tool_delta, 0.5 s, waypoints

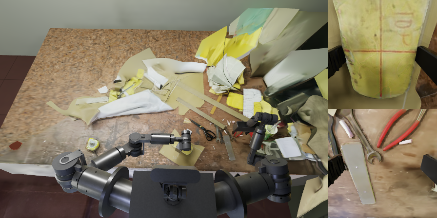R 586 1326 521, -2 100 2, 100 2 -3, 96. L 149 1398 441, 2 100 3, 53 -4 85, 87. Camera 1419, 0 88 48, 100 0 0

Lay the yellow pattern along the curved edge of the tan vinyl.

R500500500500500500460 L499498502500500500509
